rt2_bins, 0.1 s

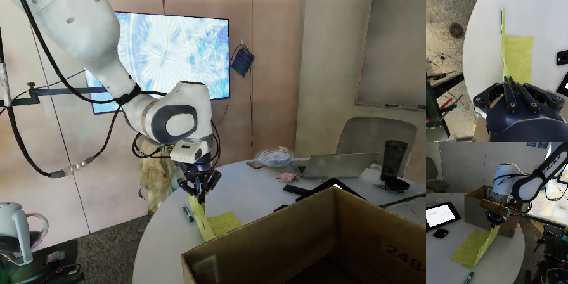R 557 153 223, 3 8 -100, 100 -8 2, 9. Camera 367 -367 585, 40 86 -31, 90 -43 -5

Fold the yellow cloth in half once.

0 130 128 129 128 128 128 254
